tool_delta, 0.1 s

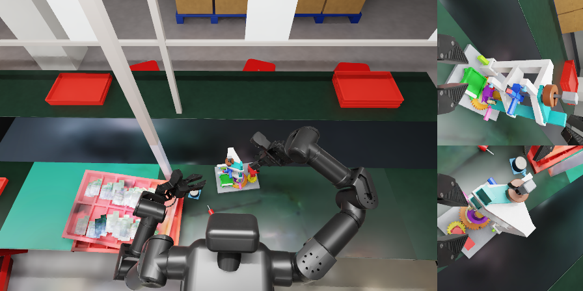R 151 1042 560, -37 89 26, 55 -1 84, 42. L -111 1146 514, 66 54 52, 62 0 -79, 28. Camera 1319, -2 85 53, 100 2 0

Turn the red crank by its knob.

R475522516502495493495 L500500500500500500501
